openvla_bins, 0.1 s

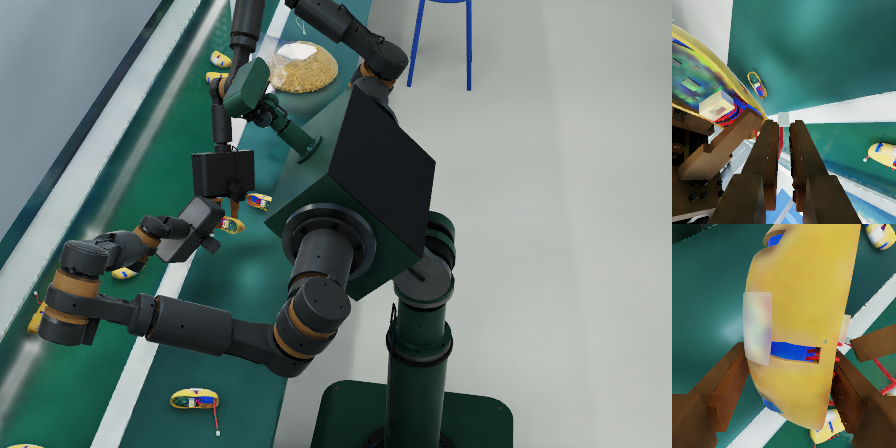R -234 -7 1942, 3 99 13, -69 12 -71, 36. L -269 19 1903, 20 5 98, -65 75 9, 5. Base. Camera 1331, 0 -79 -61

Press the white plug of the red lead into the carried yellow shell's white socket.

128 127 128 128 130 129 102 128 126 127 128 126 119 8 128 128 128
